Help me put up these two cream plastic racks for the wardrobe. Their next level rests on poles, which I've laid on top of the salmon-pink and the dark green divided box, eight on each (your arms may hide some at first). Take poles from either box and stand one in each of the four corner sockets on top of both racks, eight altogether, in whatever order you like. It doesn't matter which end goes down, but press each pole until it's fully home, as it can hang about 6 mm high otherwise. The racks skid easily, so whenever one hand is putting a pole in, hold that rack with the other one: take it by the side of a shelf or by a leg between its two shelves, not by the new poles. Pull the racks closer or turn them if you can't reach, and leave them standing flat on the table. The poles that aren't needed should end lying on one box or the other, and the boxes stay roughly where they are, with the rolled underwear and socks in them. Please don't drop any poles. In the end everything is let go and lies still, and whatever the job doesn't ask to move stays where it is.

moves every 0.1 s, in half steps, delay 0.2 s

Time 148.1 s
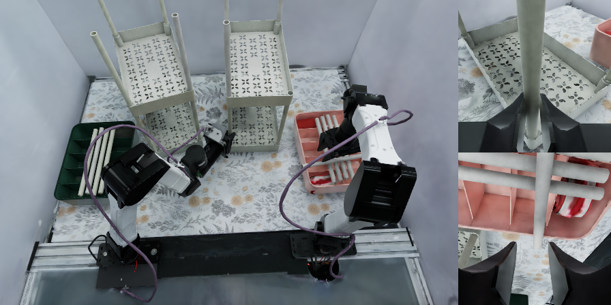C560 R572700362500600504521503402034 L498703389555494583583500445015

R499504489493502502500 L491496519
R499502489493502502500 L491496519
R498500490 L491496519
R499500492 L491496519
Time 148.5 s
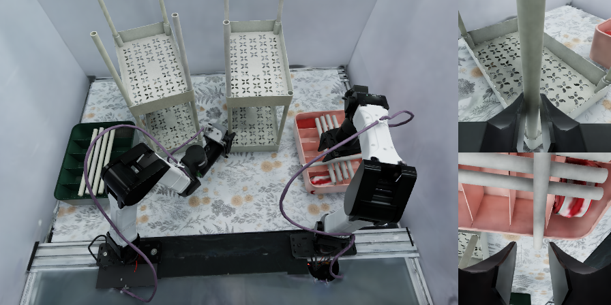C560 R573701361500600502519502402034 L498703389555494583583500445015

R500498494 L491496519
L491496519
L491496519
L491496519
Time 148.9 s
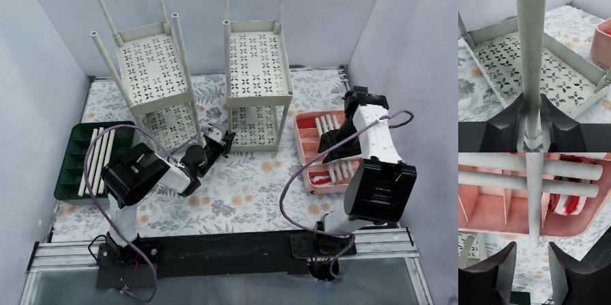C560 R572701360499600500519500402034 L498703389555494583583500445015

L491496519
L491496519
R502510501 L491496519
R502520501 L491496519
R502536501 L493496518
R503546505 L491496519
R504546511507500498500 L491496519
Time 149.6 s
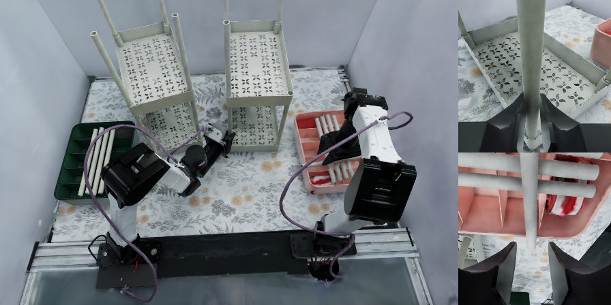C560 R572703359499600498518498402034 L498703389555494583583500445015

R504540517508500499500 L491496519
R504532520510500498500 L491496519
R503530521510500498500 L491496519
R503530518508498499500 L491496519
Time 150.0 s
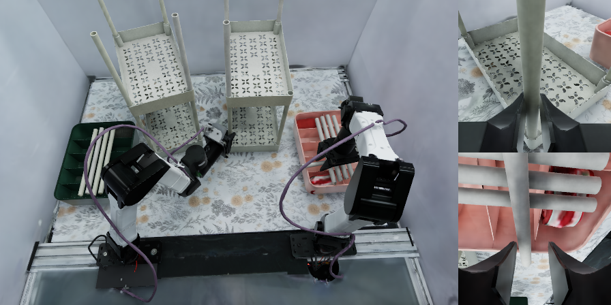C560 R572710358499600497518498402034 L498703389555494583583500445015

R503528515507498498500 L491496519
R503520515506498500500 L491496519
R503512515506498500500 L491496519
R501502514 L491496519
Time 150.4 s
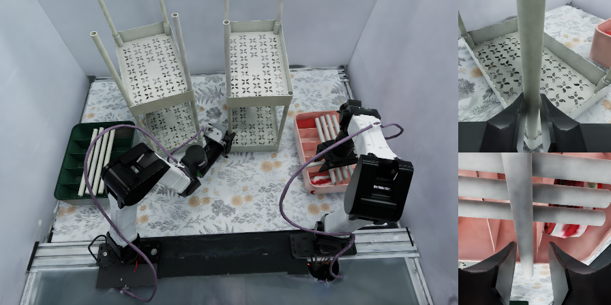C560 R572714358499600498518499402034 L498703389555494583583500445015

R501496511 L491496519
R502496510504498498467 L491496519
R502496510504498498467 L491496519
R502496510504498498479 L491496519
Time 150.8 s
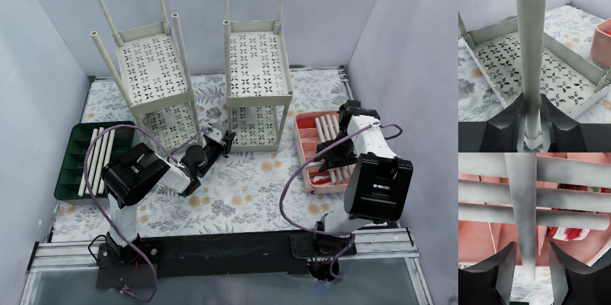C560 R572714359499600499518499402022 L498703389555494583583500445015

R502496510504500498487 L491496519
R501496511504500498487 L491496519
R502496510504500498487 L491496519
R502496510 L491496519
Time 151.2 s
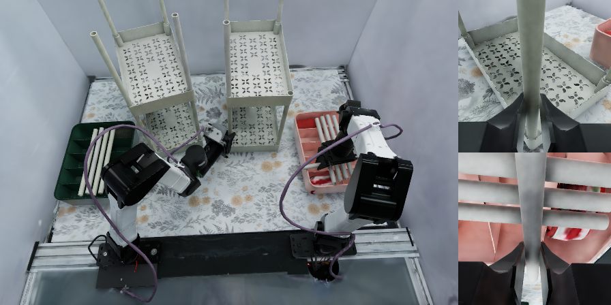C560 R572714359499600499518499402014 L498703389555494583583500445015

R502496510 L491496519
R501496508 L491496519
R501496508 L491496519
R502496507 L491496519
R502496507 L491496519
R502496504 L491496519
L491496519
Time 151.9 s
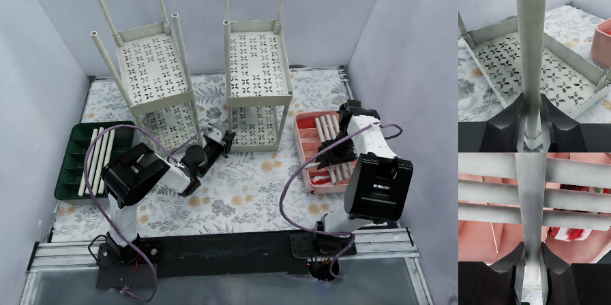C560 R573714360499600500518500402014 L498703389555494583583500445015

L491496519
L491496519
R501488498 L494496516
R501476498 L495496512500496500490
R497448497500496494490 L496498507
R492426491499494489490 L498498506500498500490
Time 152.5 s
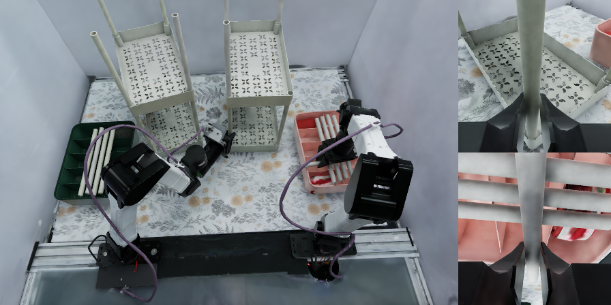C560 R573712362499600502518502402014 L498703389555494583583500445015

R492404488501482477490 L499496504
R492392482503470469490 L499496502
R500392482507456458490
R510398482509446453490
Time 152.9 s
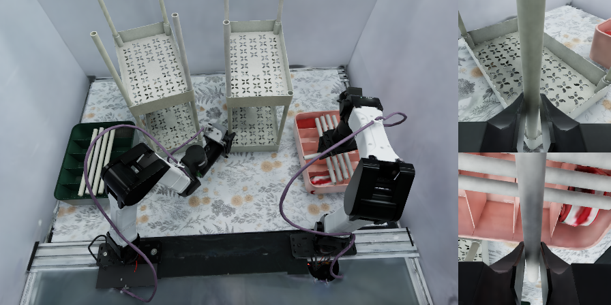C560 R571697365509599508527506404014 L498703389555494583583500445015

R517406483510440448490
R522410487513436448490
R524410494519436448490
R523406498526434448490
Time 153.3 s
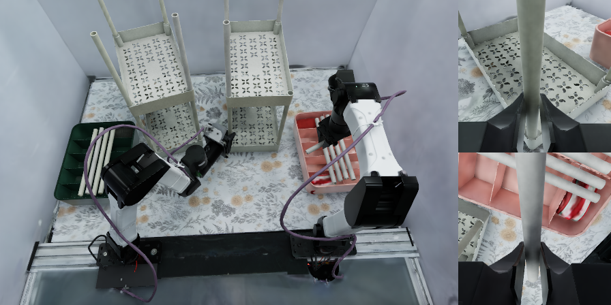C560 R570684365523595520550506413014 L498703389555494583583500445015

R519404503532434451490
R514400512538434453490 L499496502
R506394521545434454490 L499496502
R501392527549436458490 L497496503
